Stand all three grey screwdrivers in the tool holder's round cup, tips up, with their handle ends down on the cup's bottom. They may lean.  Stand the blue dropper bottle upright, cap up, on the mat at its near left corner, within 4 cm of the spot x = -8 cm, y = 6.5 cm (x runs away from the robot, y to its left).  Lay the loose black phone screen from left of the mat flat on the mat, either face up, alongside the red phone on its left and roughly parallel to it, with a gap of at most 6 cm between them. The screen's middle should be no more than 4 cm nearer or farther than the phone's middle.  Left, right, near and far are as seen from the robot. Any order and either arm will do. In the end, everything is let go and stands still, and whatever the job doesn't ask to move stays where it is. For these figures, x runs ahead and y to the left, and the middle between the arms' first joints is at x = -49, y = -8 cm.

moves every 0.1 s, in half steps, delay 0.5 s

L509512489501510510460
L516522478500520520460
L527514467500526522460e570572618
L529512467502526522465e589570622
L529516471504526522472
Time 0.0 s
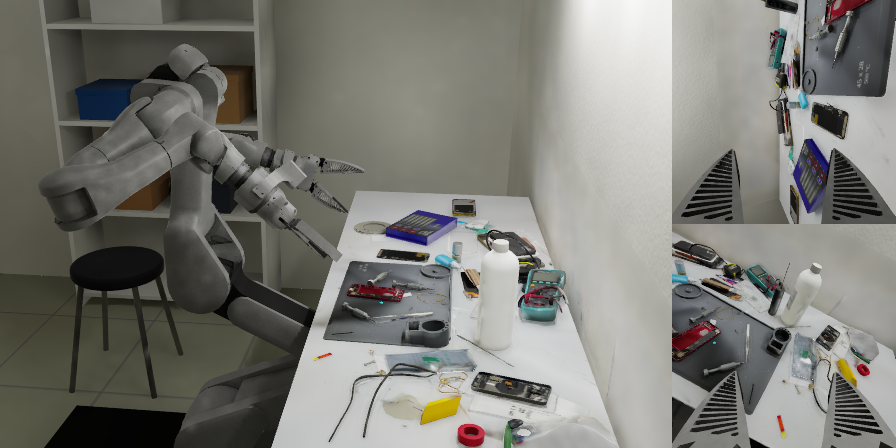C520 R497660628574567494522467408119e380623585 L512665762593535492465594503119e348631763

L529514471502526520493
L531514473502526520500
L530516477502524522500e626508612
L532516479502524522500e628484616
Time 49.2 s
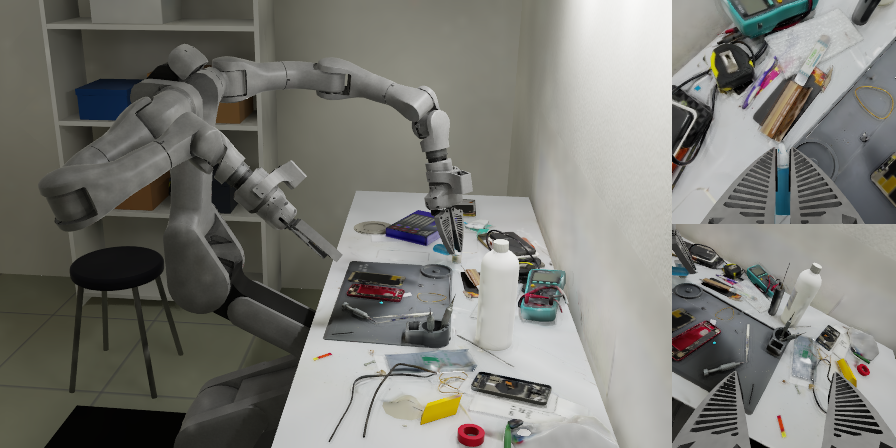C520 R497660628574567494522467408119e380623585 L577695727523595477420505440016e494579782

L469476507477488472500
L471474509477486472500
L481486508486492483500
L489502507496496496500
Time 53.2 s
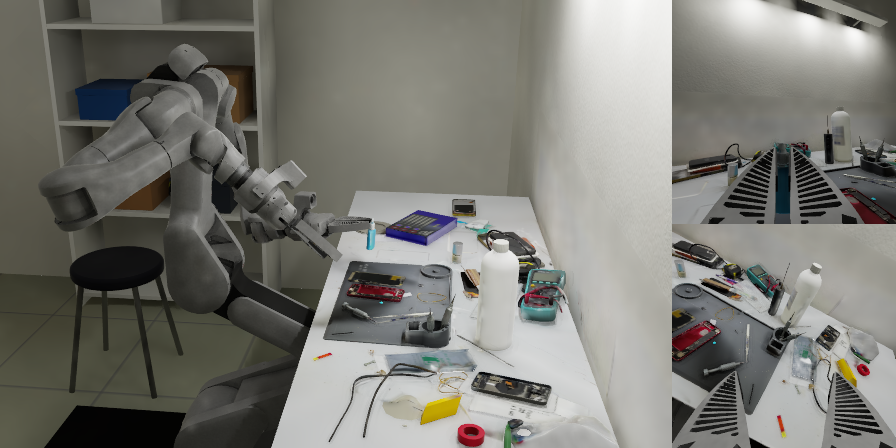C520 R497660628574567494522467408119e380623585 L519678731589482458457500410016e424639820

hold
hold
hold
hold
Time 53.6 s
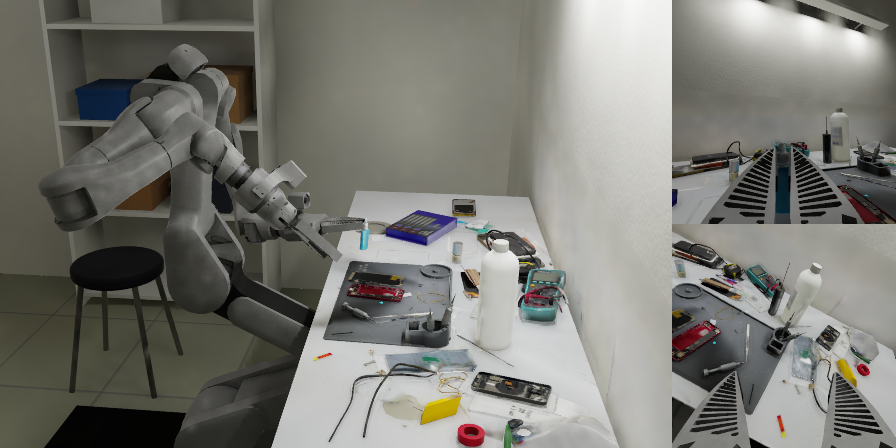C520 R497660628574567494522467408119e380623585 L516678732589482458457499410016e422639820

hold
L500520500
L500536500
L502538498
L502520498
L502514498
L502516498
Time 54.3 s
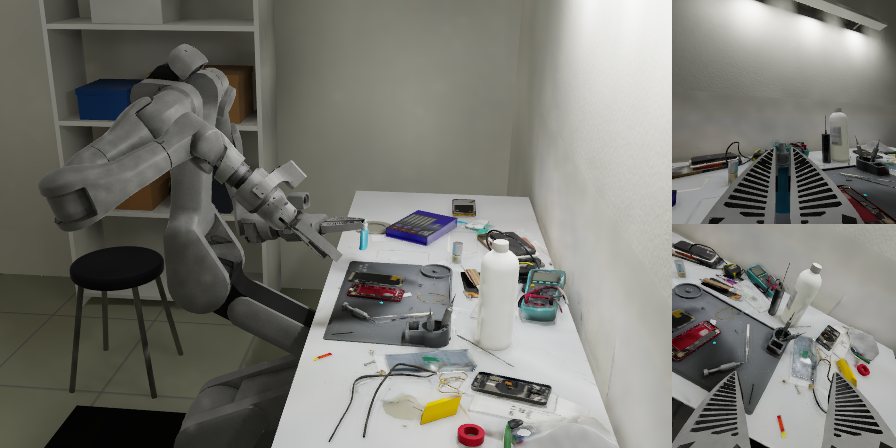C520 R497660628574567494522467408119e380623585 L516679732589482458457499410016e422640819

L502518498
L502514498
L500512498
L500510498
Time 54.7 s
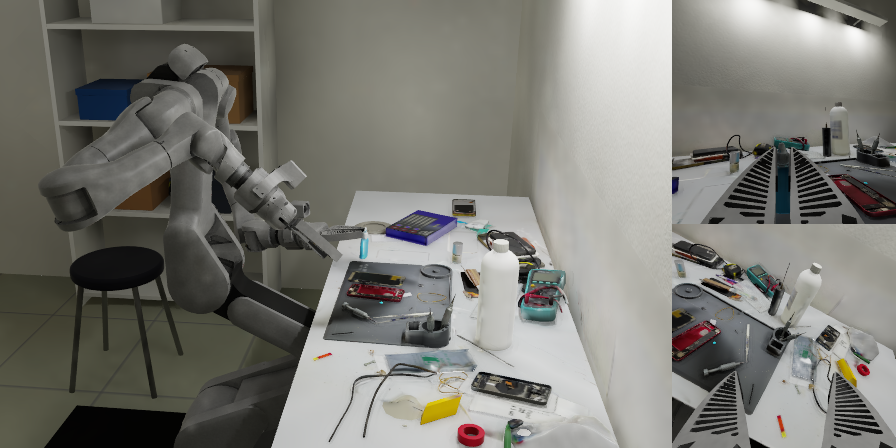C520 R497660628574567494522467408119e380623585 L516685732589482458457499410016e422644816

L500508496
L500508496
L500510498
L500506498
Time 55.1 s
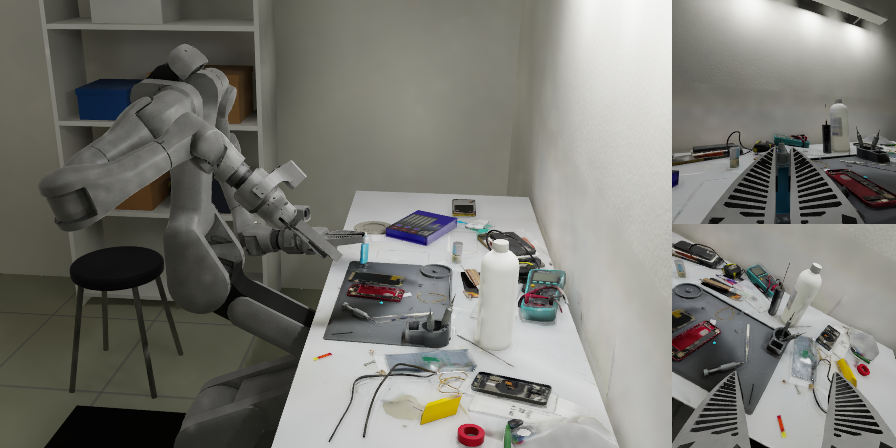C520 R497660628574567494522467408119e380623585 L516688732589482458457499410016e422646814

hold
hold
hold
L500498498500500498521
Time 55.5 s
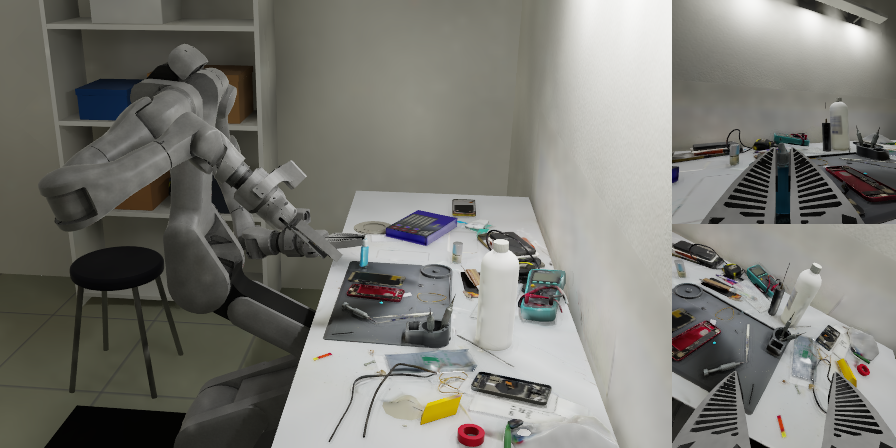C520 R497660628574567494522467408119e380623585 L516691732589482458457499410016e422647813

L500498498500500498521
L502500500500500500514
hold
hold
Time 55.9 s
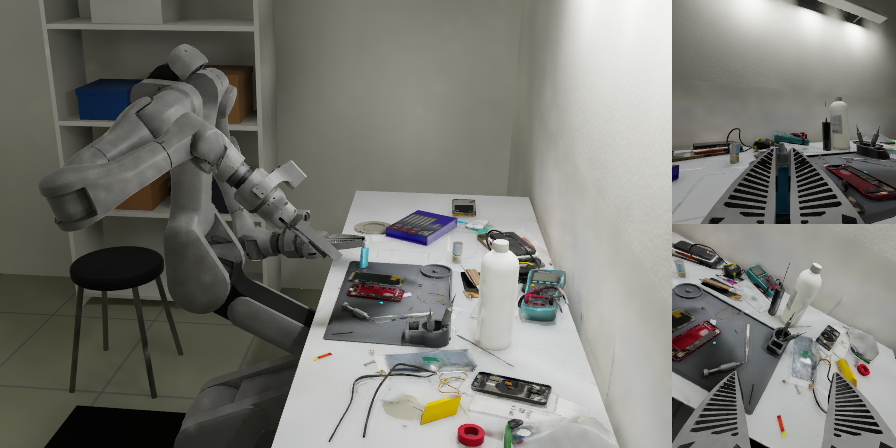C520 R497660628574567494522467408119e380623585 L516691732589482458457499410016e422648813

hold
hold
L479468512
L458434522
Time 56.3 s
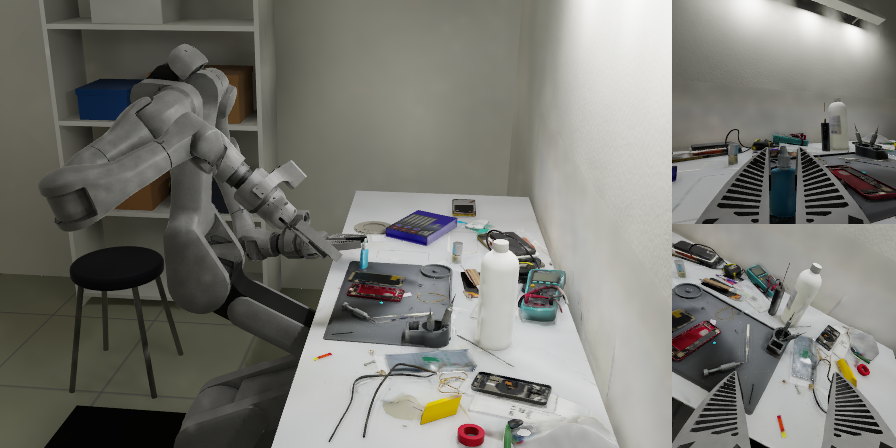C520 R497660628574567494522467408119e380623585 L516690731589481458457500410034e421647813

L438428542
L434436561
L433438569e471412551
L433438569e472410543
L445476536
L471502507
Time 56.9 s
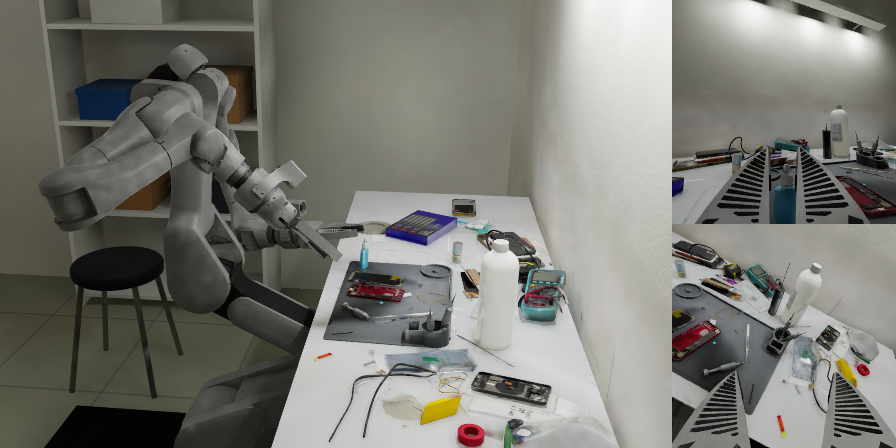C520 R497660628574567494522467408119e380623585 L511680736589481459458499409034e419639820

L492502499
L496498498
L498498498
L498498498
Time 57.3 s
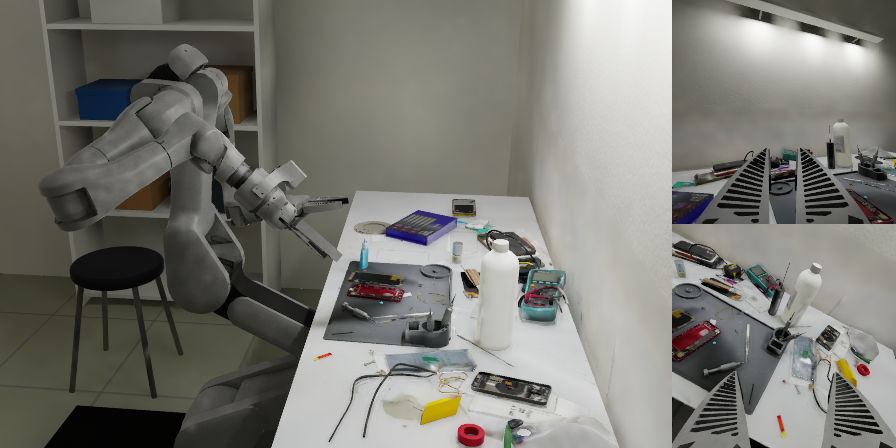C520 R497660628574567494522467408119e380623585 L501669749589481458458500409034e416625827

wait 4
R505508508497490506460
R510518515493480511460
R511514513493478511460
R511514513493478511465e528460481
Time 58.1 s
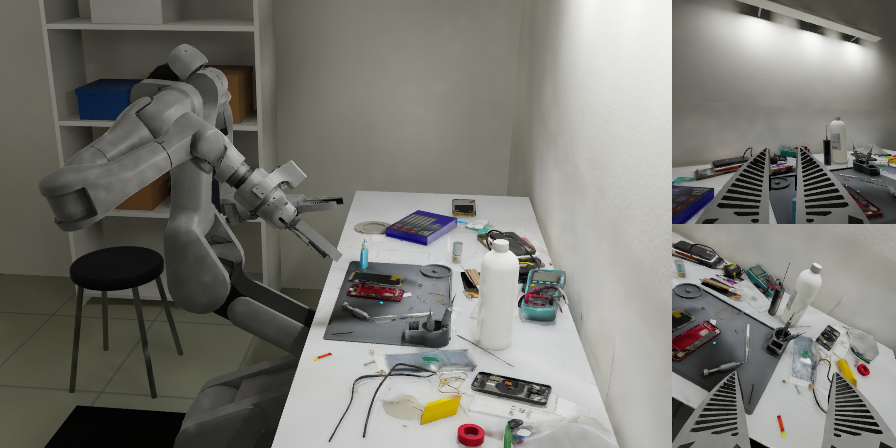C520 R497660628574567494522467408119e380622585 L500669749589482458457500410034e415624828

R513516513491476511473e534452479
R504526518493480513494
R506522516493480513500
R510522515491476515500
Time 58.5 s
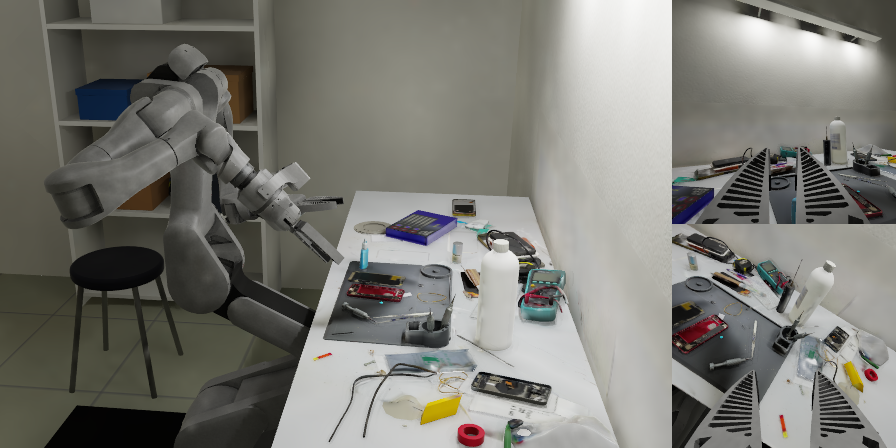C520 R498663631570571500534466412067e385619583 L500669749589482458457500410034e415624828

R511516511493478511500
R511514513493478511500
R510518515491478513500e542462494
R511514513491480511500e538462494
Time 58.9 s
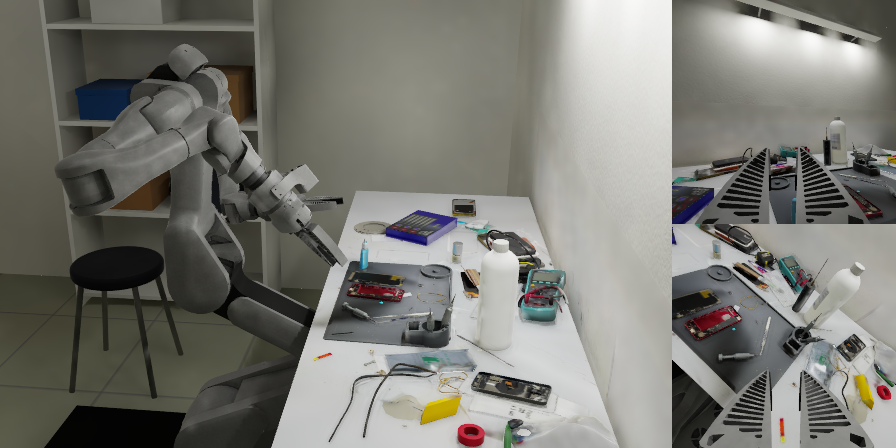C520 R500665634565576506547466419039e390614580 L500669749589482458457500410034e415624828

R506522518493478513500
R508522519493476513500
R506520518495480513500
R514510517493478511500
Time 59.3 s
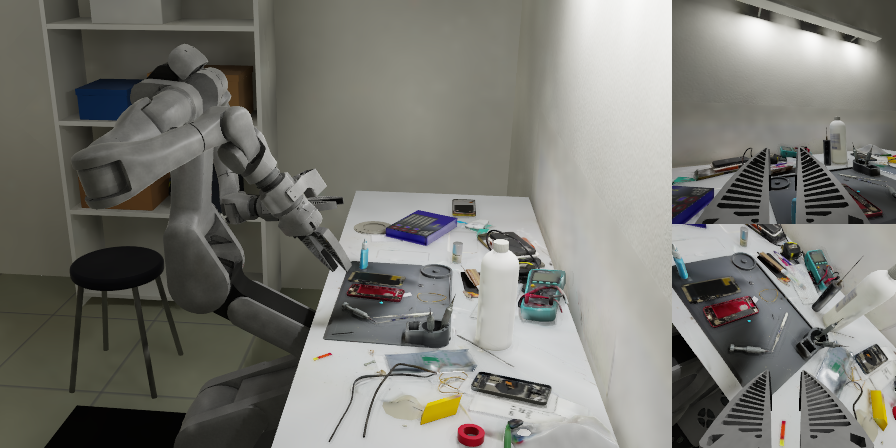C520 R503669637556582512564466431039e399609578 L500669749589482458457500410034e415624828

R533492513490476505500
R541482512490476503500e578508494
R546482514490466503500e566512497
R546484514492458503500e550510499
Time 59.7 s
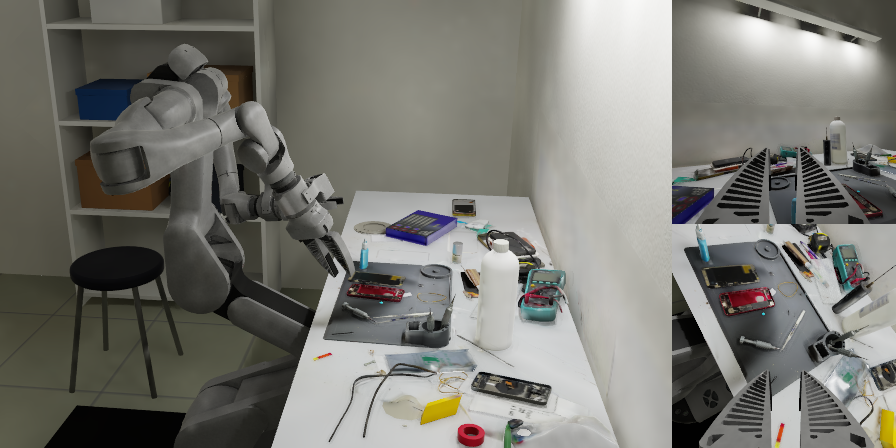C520 R501677641544588517577473443039e407605578 L500669749589482458457500410034e415624828

R544484520494450505500e540508500
R538486518496450504500
R536486515498454502500
R534488515498460500500
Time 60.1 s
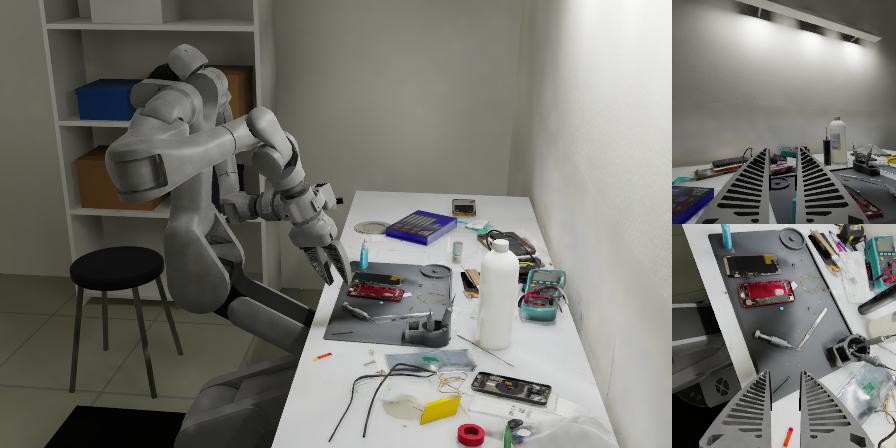C520 R501681642537591518584476451039e413608577 L500669749589482458457500410034e415624828

R524500516498462504500e536542517
R518506518501460506500
R518508520501460506500
R516510519501462506500
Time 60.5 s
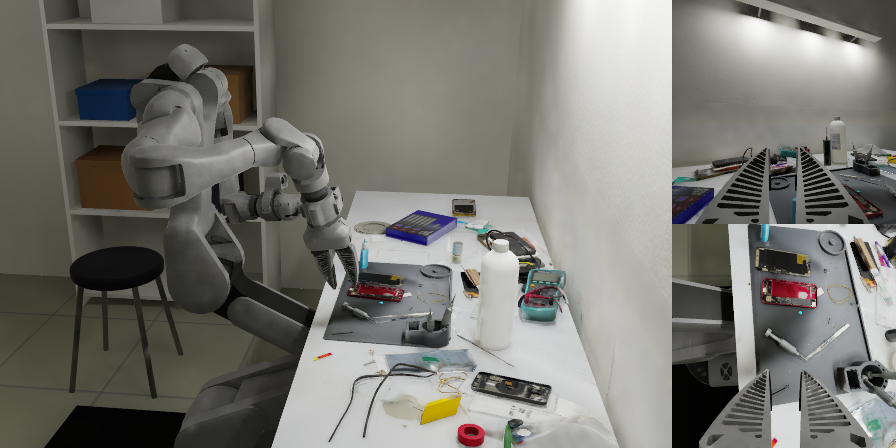C520 R505683645523594525597482482039e421612578 L500669749589482458457500410034e415624828

R524502516500462504500
R531494511498462502500
R539486510498462500500
R541482512500462498500
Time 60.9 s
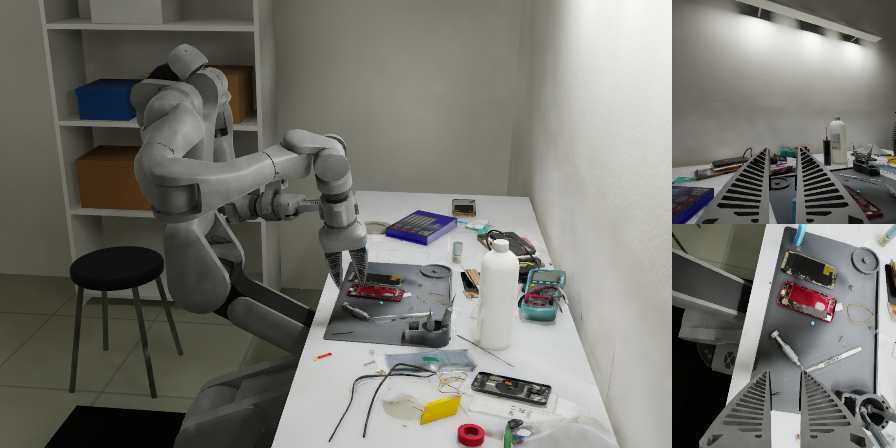C520 R506687648509595529599488509039e428617580 L500669749589482458457500410034e415624828

R539486512500462500500
R531494513498464502500
R529488511500476498500
R523490512500478498500
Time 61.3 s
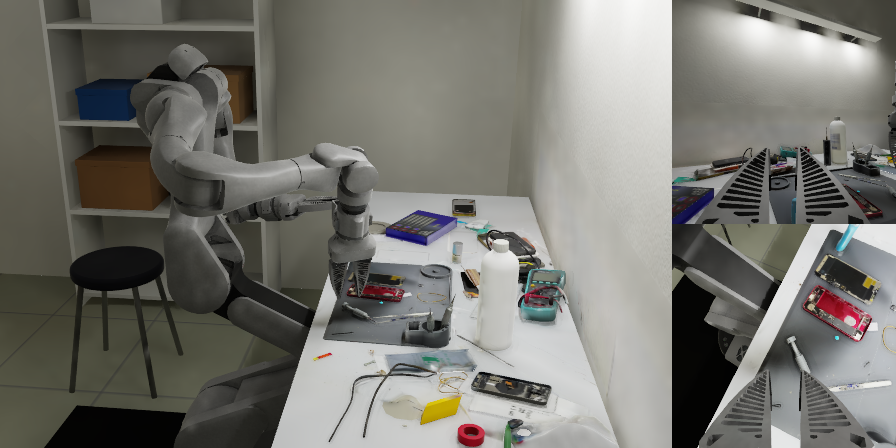C520 R506693651493596529593496535039e439613583 L500669749589482458457500410034e415624828

R509504511498476504500e547470523
R511504513498474504500
R521498512500484500500
R509504509
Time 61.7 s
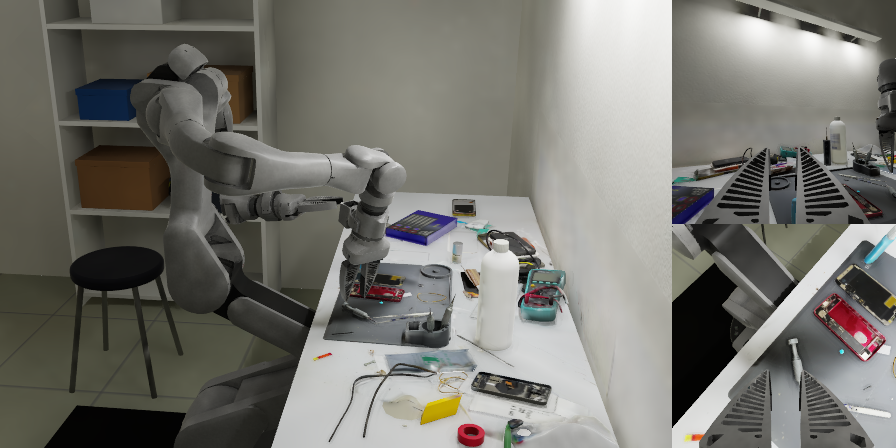C520 R510693653485595526583498556039e451606586 L500669749589482458457500410034e415624828

R500510504e508474503
R498512504e508468501
R517496504
R513496507
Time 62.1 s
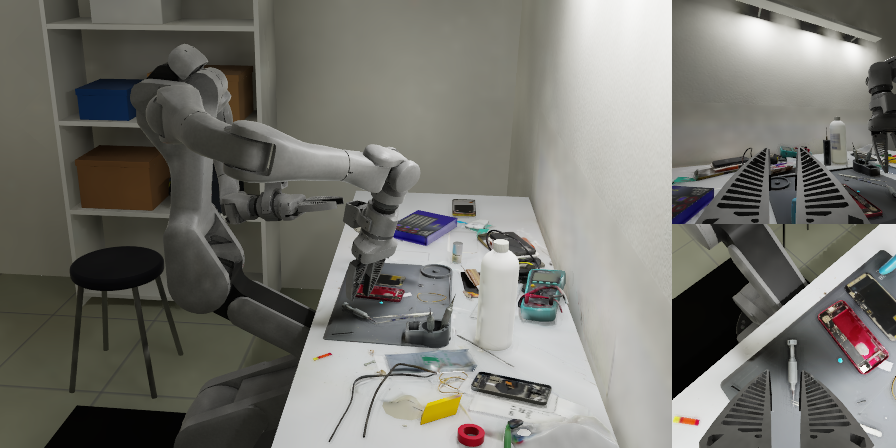C520 R512694654479595523575500567039e458602590 L500669749589482458457500410034e415624828

R504504504
R502506504e506472503
R500508502e508466503
R515492505
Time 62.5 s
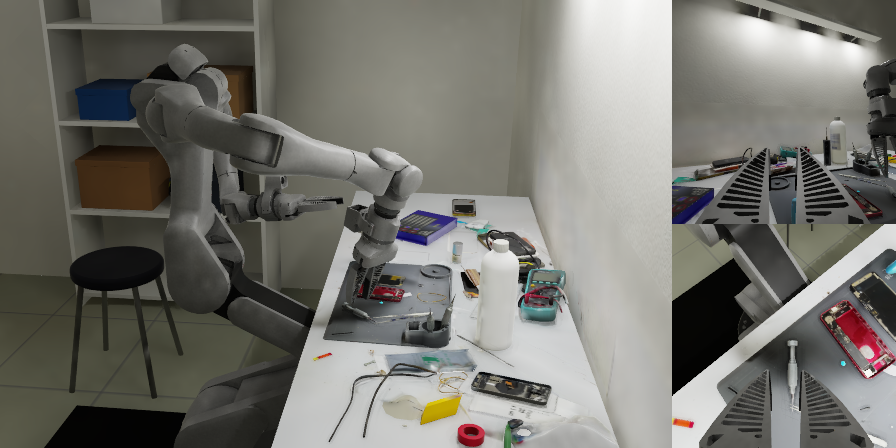C520 R511697655478595522574501567039e460599591 L500669749589482458457500410034e415624828

R511494505
R502502504
R502504502e506476503
R502506502e509472505
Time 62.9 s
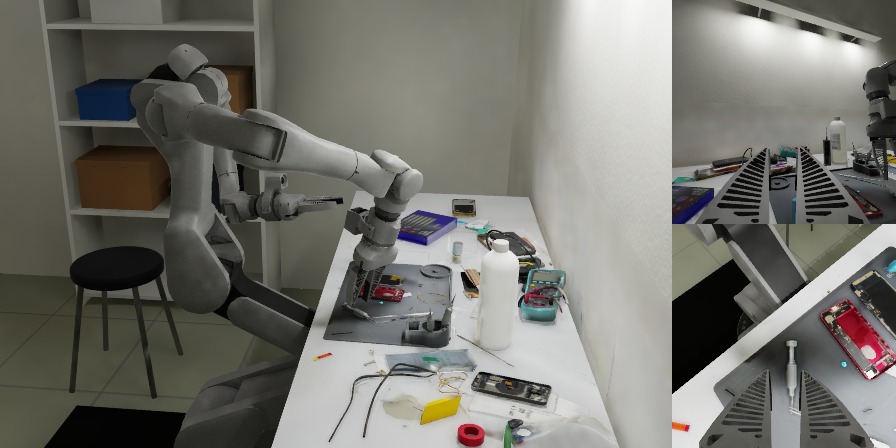C520 R511699655478595522574502567039e461597592 L500669749589482458457500410034e415624828

R511494505
R509496505
R502502504
R502504502e506482503
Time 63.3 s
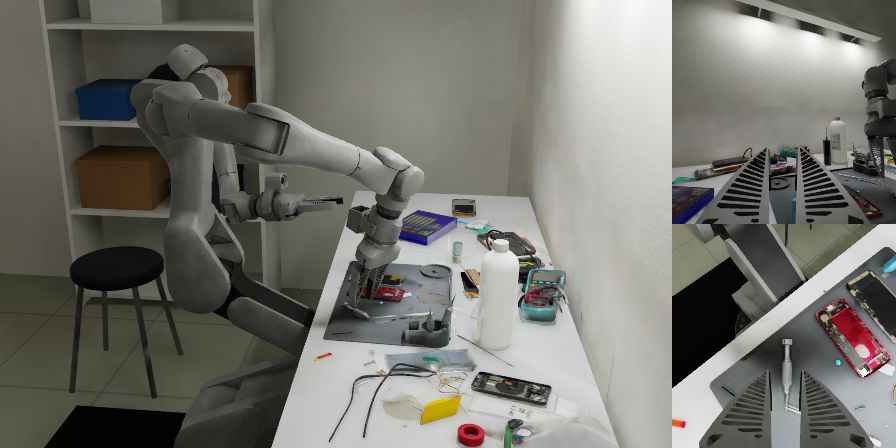C520 R511700655478595523574502567039e462594593 L500669749589482458457500410034e415624828

R500506502e507478505
R508496503
R506496503
hold
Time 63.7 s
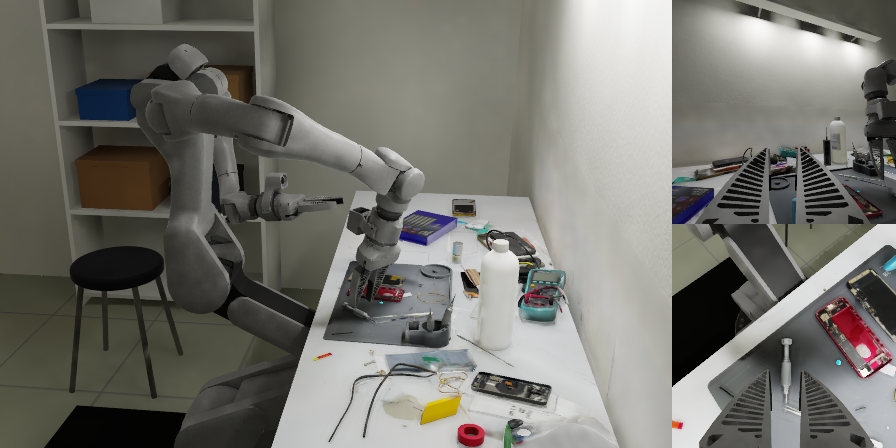C520 R513699656479595522574501567039e464591594 L500669749589482458457500410034e415624828

hold
hold
R500504502502500500491
R500510502502500500491
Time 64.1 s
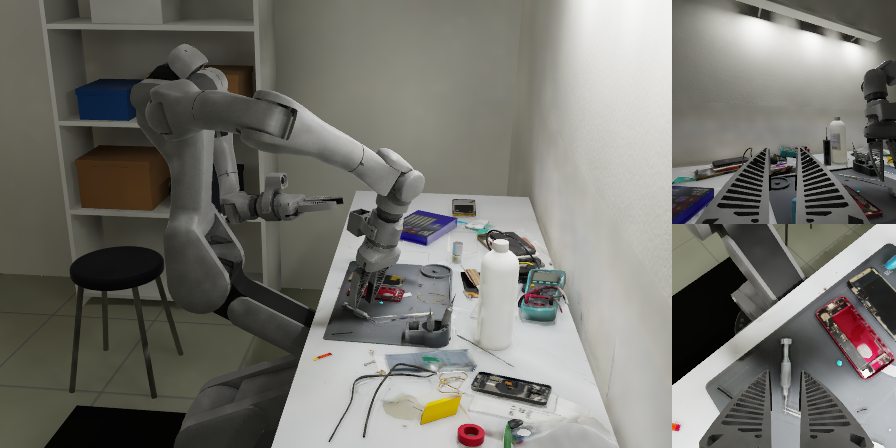C520 R513700656479595522574501567039e464589595 L500669749589482458457500410034e415624828

R500514500500502500495
R496516498
R498514498e505490506
R498514496e507488505
R504504502
R502504502
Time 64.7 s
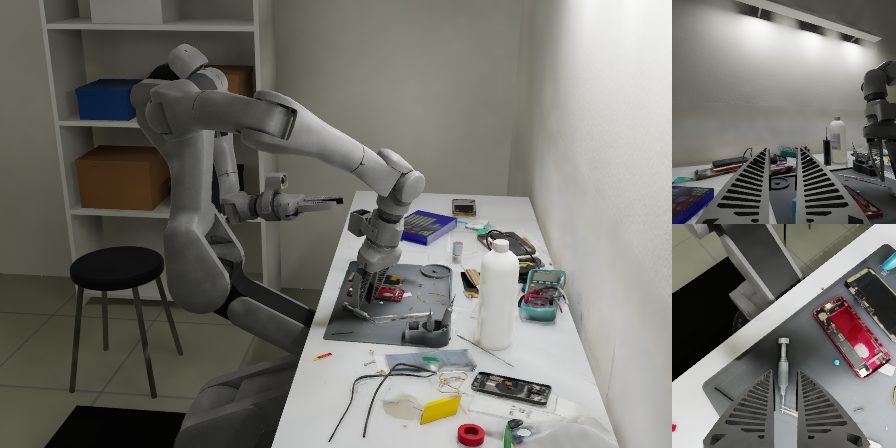C520 R514701657479595523574500567030e465589595 L500669749589482458457500410034e415624828

R500506500
R500508500
R498510500
R496510500e504492504
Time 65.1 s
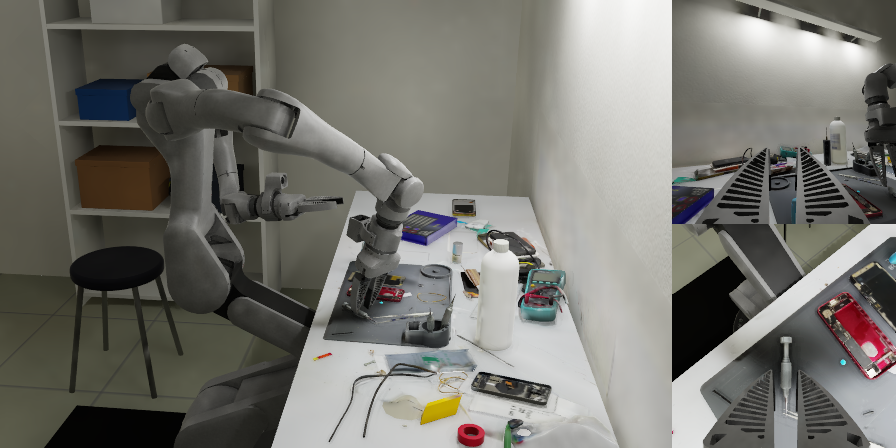C520 R513704656479595523575501566030e465589595 L500669749589482458457500410034e415624828

R498510498e505490506
R504502502
R502502502
R500504500
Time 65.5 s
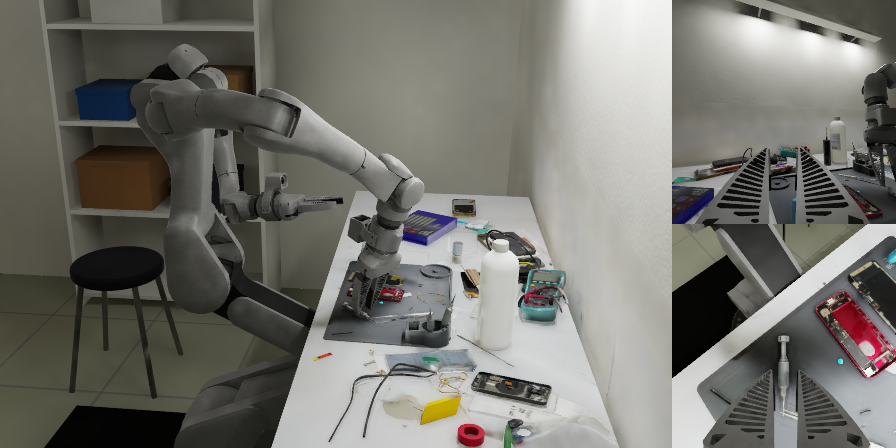C520 R514704657479595523575500566030e466588596 L500669749589482458457500410034e415624828

R500504500
R500506500
R498508500
R496510500
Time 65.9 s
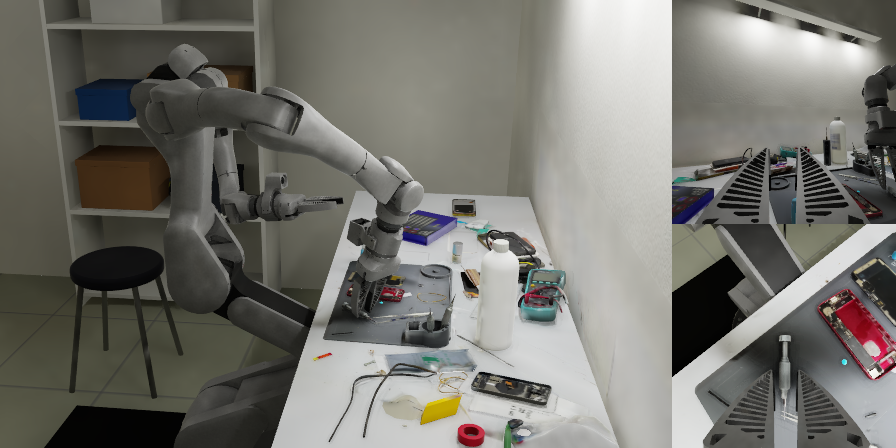C520 R513706656479595523575500567030e466588597 L500669749589482458457500410034e415624828

R496508498
R496506498
R498504498
R498504498
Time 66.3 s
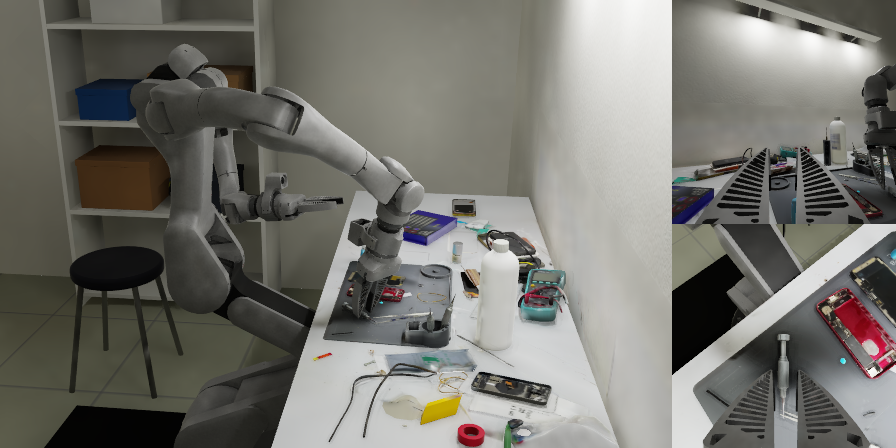C520 R514706657479595523575500566030e467588597 L500669749589482458457500410034e415624828

R498504498
R496504498
R498502498
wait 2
R498502500500500500495
R500500500500500500495
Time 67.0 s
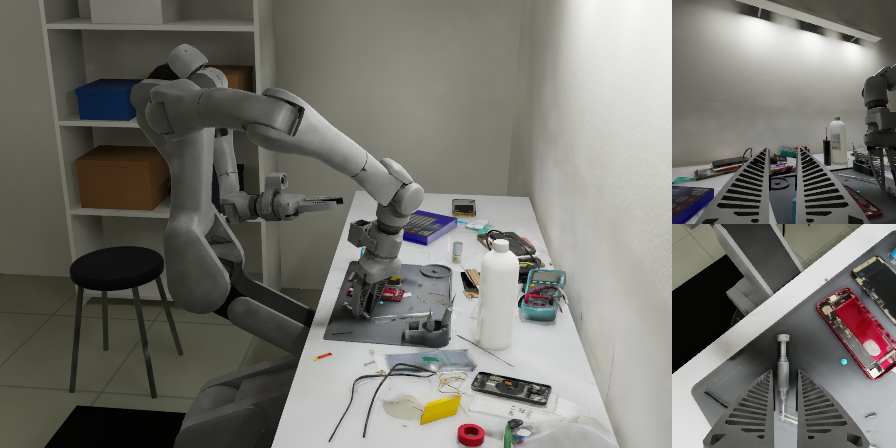C520 R514707657479595523575500566030e467588597 L500669749589482458457500410034e415624828

R500500500500500500492
R500500500500500500492
R500500500500500500492
R500500500500500500492
R500500500500500500494
R500500500500500500494
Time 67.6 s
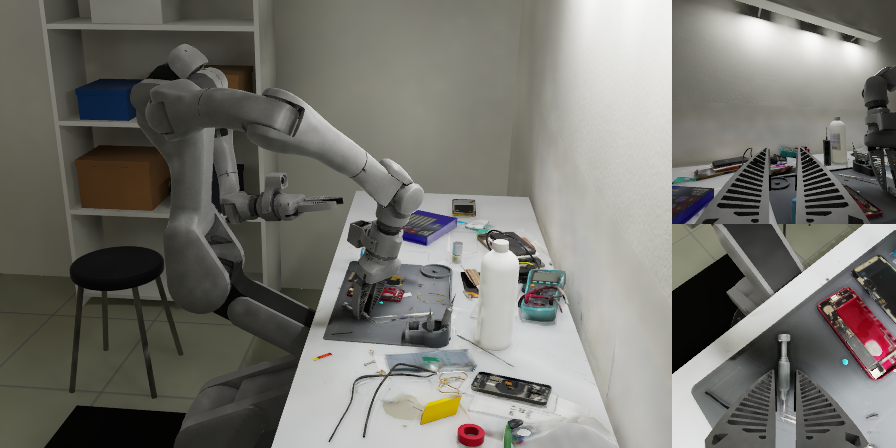C520 R513707657479595523575500567022e467589597 L500669749589482458457500410034e415624828

R500500500500500500495
R500500500500500500495
R492498505500500500506
R487498509
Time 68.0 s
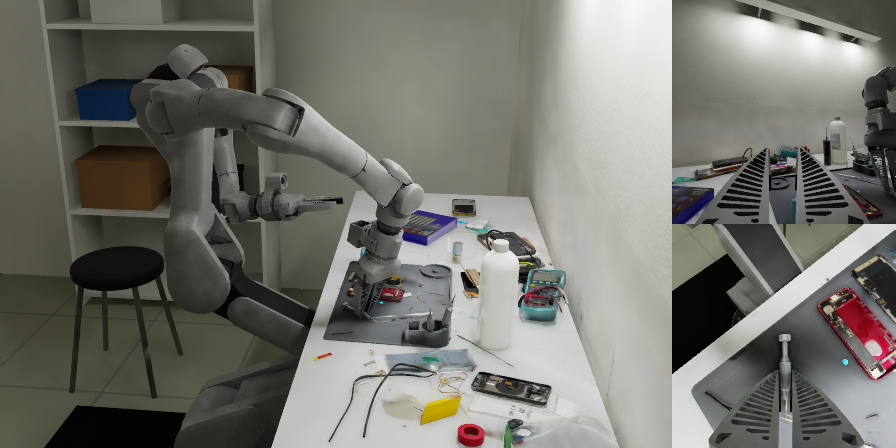C520 R513707657479595523575500567013e467589597 L500669749589482458457500410034e415624828

R485496512
R487494511
R491466509
R496438504
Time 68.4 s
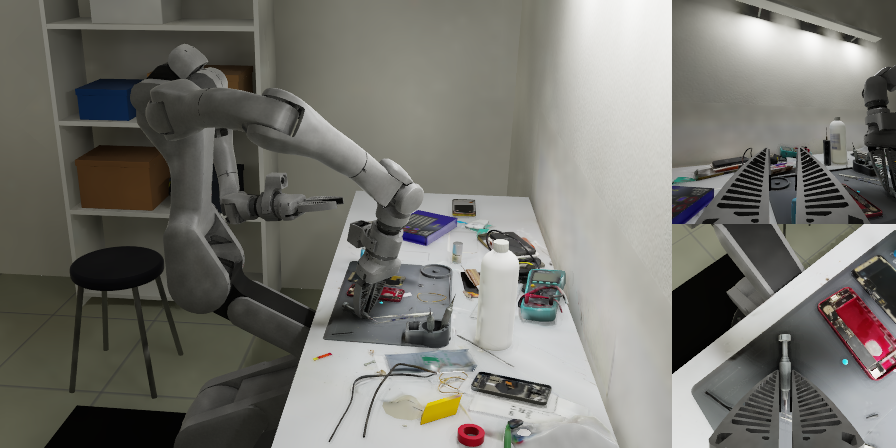C520 R513707657479595523574500567013e467588597 L500669749589482458457500410034e415624828

R504442502497494486500
R508460499491486475500
R510468501489484469500
R512466501491484469500
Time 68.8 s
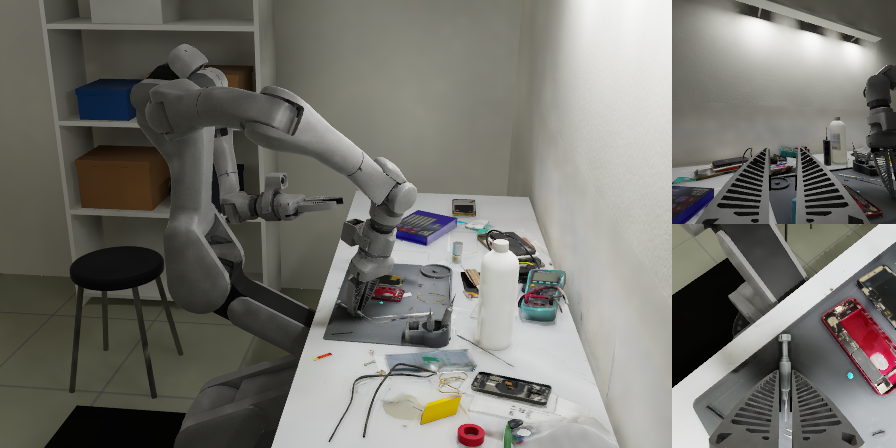C520 R509706659478595523574501567013e466587596 L500669749589482458457500410034e415624828

R510466501491482469500
R510466501489482471500
R510468503489484471500
R510468501491484469500e470480485
